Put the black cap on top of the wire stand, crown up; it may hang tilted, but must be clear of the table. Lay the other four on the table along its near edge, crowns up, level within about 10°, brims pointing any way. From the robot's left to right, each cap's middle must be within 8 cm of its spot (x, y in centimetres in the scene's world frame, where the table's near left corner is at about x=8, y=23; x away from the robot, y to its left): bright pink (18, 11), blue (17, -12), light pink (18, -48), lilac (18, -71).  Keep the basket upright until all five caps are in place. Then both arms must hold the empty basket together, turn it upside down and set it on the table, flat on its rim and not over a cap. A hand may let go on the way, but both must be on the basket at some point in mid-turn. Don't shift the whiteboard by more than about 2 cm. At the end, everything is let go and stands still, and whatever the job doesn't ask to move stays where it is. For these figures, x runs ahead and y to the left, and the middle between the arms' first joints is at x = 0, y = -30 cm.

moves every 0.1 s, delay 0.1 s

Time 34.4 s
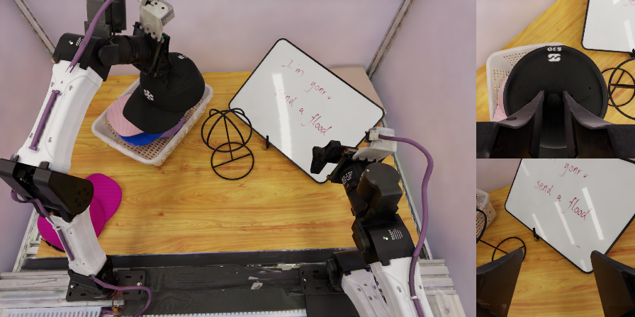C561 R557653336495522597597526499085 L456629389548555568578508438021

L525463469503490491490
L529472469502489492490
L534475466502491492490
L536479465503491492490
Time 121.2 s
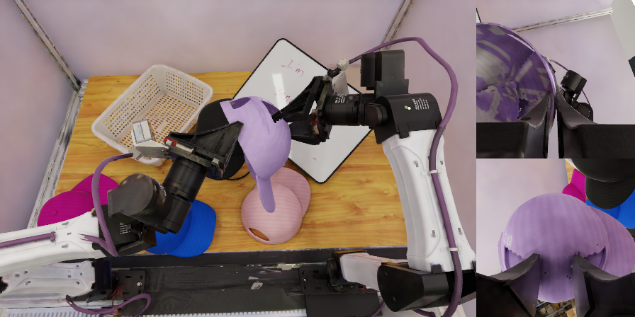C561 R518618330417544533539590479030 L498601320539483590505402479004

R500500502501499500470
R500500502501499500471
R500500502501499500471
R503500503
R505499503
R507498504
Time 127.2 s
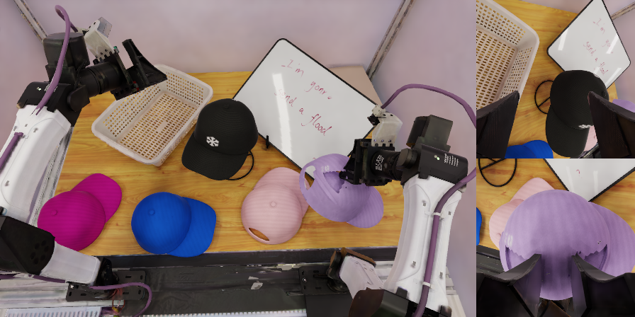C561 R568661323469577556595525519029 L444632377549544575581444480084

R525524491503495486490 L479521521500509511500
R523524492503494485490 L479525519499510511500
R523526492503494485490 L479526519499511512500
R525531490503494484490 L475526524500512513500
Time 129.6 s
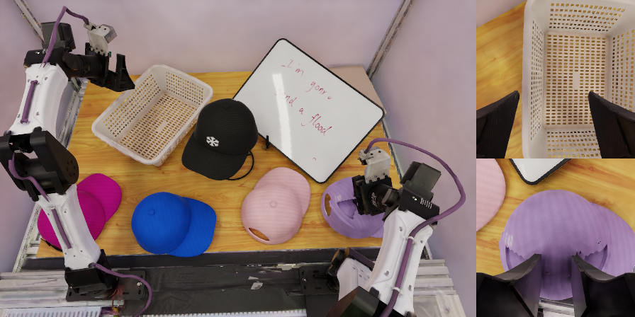C561 R583686318488577562596492528029 L411663406544564563586489450084

R500512495 L495513501498502499500
R500511495 L497510500
R500510495 L498508500498502499500
R500510495 L498508500498502499500
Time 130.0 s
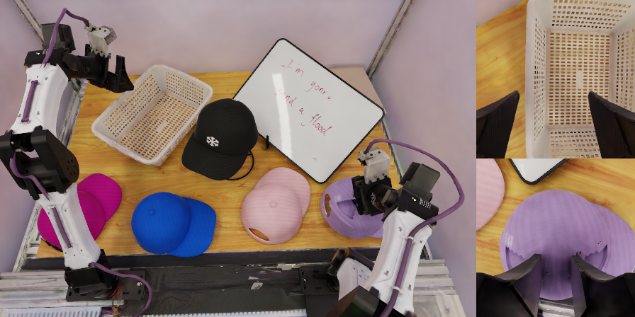C561 R583687319488577562596492528029 L410664406544565562586490450084

R500510495 L498508500498502498500
R500508495 L499508499498501498500
R500504497 L499507499
L501503499
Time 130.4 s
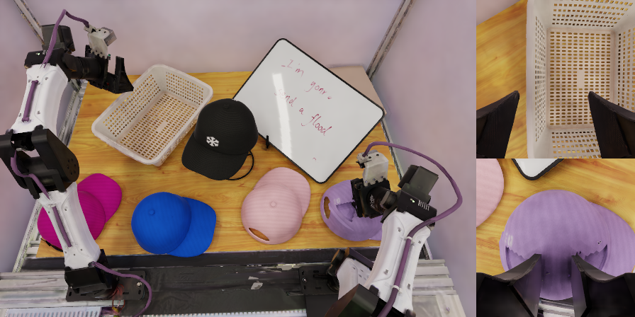C561 R583689317488578561596492529029 L409665406545565561585489449084

L502502499
L502502499
L501502499
hold
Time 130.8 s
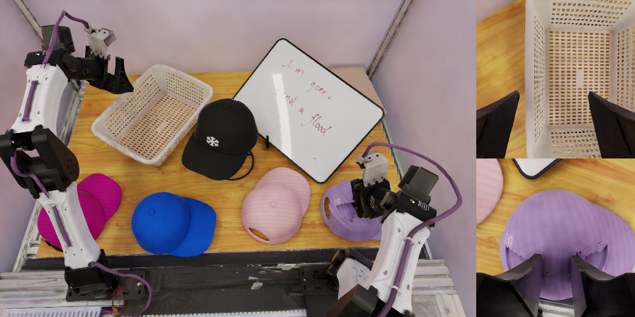C561 R583689317488578561595492529029 L409666406546565561585488449084

hold
L499505503500500500496
L498509505
R500500500500500500514 L494519512500500500482
R500500500500500500513 L490527519500500500485
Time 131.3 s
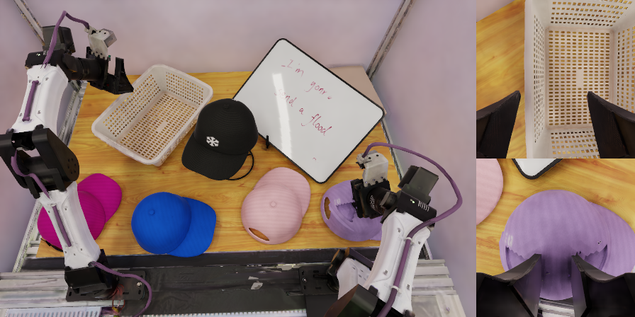C561 R583689317488578561595492529029 L409668406546565560585487449077

R500498500500500501529 L487534525501500501477
R500495500499500501518 L486534528503499501487
R499496500499500501513 L489519521505499501491
R499485500499500501514 L492514517506500501495
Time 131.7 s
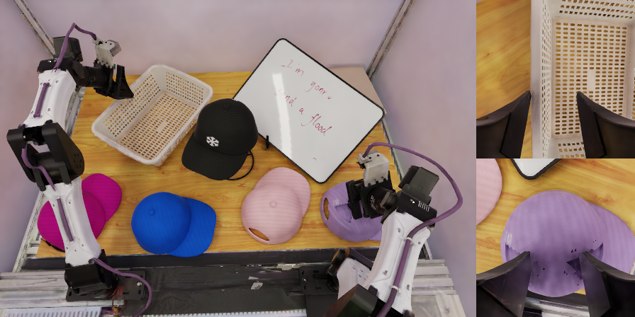C561 R583689317489578562595491529058 L406681410547568557585484450055

R499474500499500501513 L494513515507500501500
R498460502499500501519 L495518512506500501500
R495452504499499501510 L496527507503500501500
R493463501498499503507 L497521505
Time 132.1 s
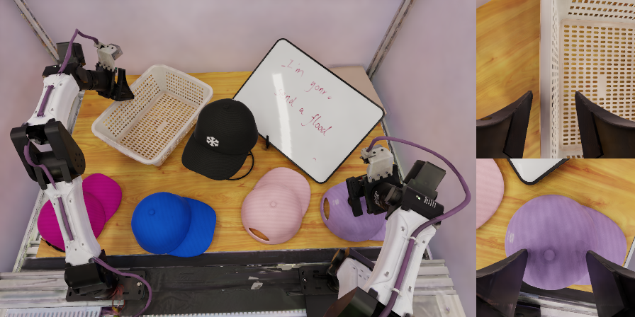C561 R584681319489577563595490529077 L405686413546566559585486449051

R486469507497498505505 L497514506504500501500
R480473512497497507505 L497510506504500501500
R479475514498497507500 L497507505503500501500
R479476521499498506500 L497503505
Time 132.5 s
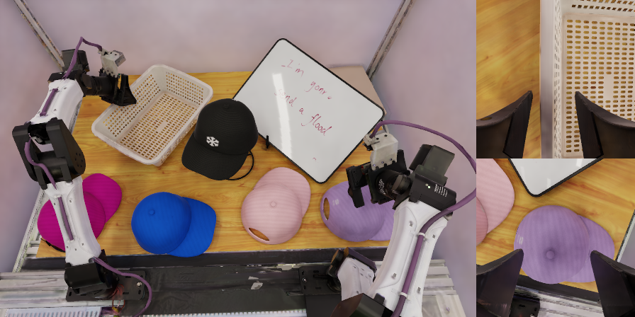C561 R581671322486576563594490533084 L405691413546566559585486449051

R477480524499498507500 L497501504
R474480528500497507500 L497502503
R482482523501499505500 L497502503
R487483522502501504500 L497502503
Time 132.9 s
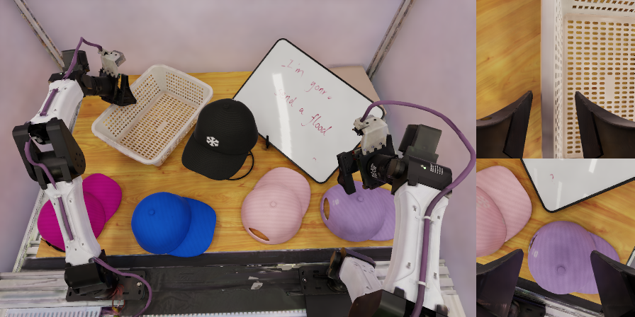C561 R572667330476576560592497540085 L405691414546566560585487449051

R489483520503501503500 L498503502
R488483522503500503500 L498503501
R489484521503500502500 L499503500
R492485518503501502500 L500502500
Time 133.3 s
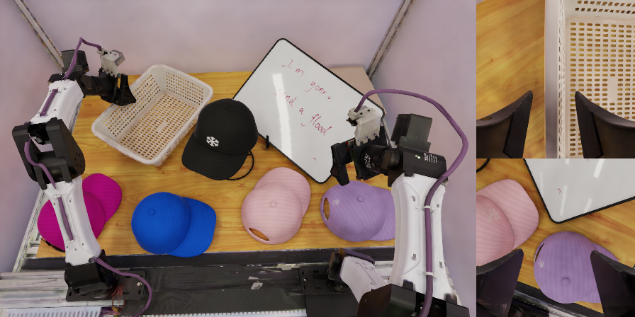C561 R569665333473575560591500541085 L404691415546565561585488449051

R494486515503501501500
R495486514503501501500 L500501499500499500460
R494486514503501501500 L500500499500500500460
R494486514503500501500 L500499499500500500461
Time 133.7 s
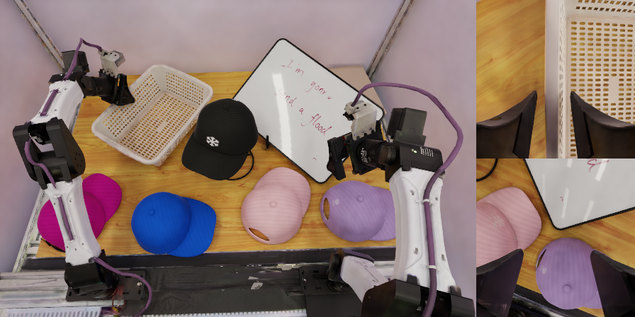C561 R567664337471574560591501542085 L405692414546565560585487449017

R494487514503500501500 L499497501501499501484
R496487512 L499497501501499501484
R497488510 L499497501501499501484
R498489508 L499497501
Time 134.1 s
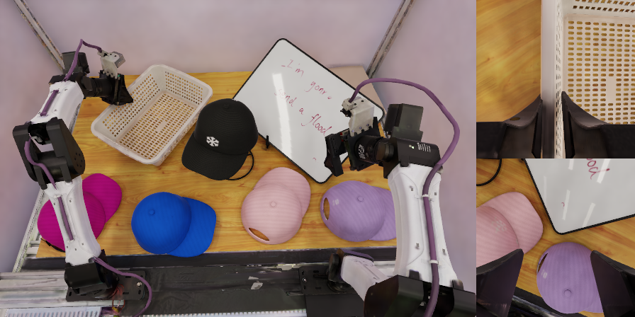C561 R566664338470574561590501543085 L405692414547565560585486449017

R498489507 L499497501
R498489507 L499497501
R499491506 L499497501
R500495503 L499497501
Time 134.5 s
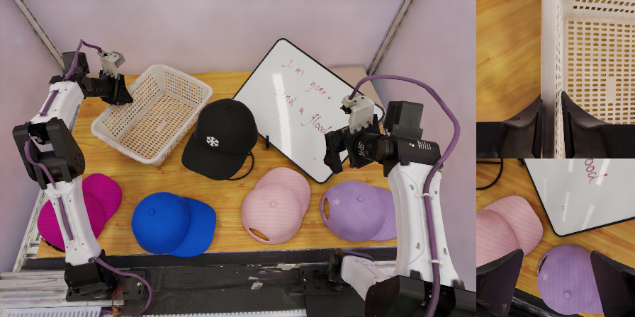C561 R565662340470573562590501543085 L405692414547565560585486449017

L499497501
L500497500
L500497500
L500497501
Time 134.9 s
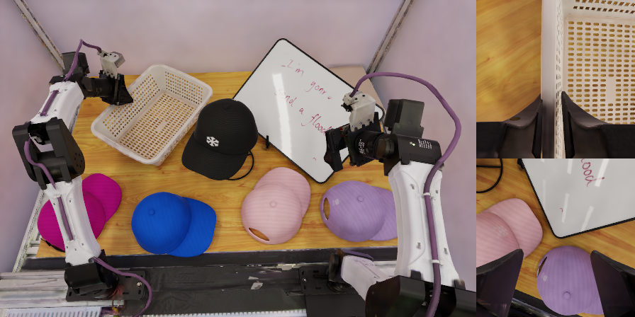C561 R565661340471572563591500542085 L405692414546565561585486450017

L500497501
L500497501
L499497501
L499497501
L499497501
L499497501
L499497501
L499497501
L499497501
L499497501
L499497501
L499497501
L499497501
L499497501
L499497501
L499498501
L499498501
